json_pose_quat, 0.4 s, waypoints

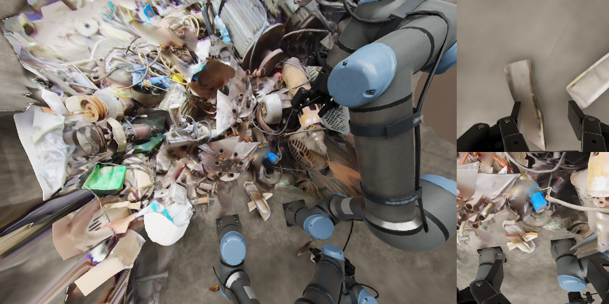R 490 -115 437, -45 6 -89, -14 -99 0, 88. L -232 -240 51, 1 0 -100, -99 -16 -1, 52. Camera 385 222 913, 7 -10 -99, -18 -98 9
{"right": {"position": [0.490, -0.115, 0.437], "rotation": [0.015, -0.970, 0.069, 0.234], "gripper": 0.088}, "left": {"position": [-0.232, -0.240, 0.051], "rotation": [0.003, -0.762, 0.648, -0.001], "gripper": 0.052}}

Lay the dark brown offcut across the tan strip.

{"right": {"position": [0.491, -0.115, 0.436], "rotation": [0.016, -0.969, 0.067, 0.235]}, "left": {"position": [-0.213, -0.226, 0.051], "rotation": [0.004, -0.842, 0.539, -0.001]}}
